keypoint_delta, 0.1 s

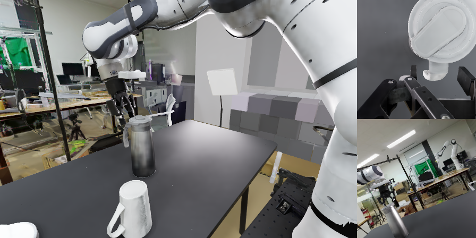R -202 209 651, 26 96 -9, -30 -1 -95, 60. Camera 430, 0 30 95, 100 0 0

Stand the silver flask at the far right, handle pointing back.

R497508500500499497499501506
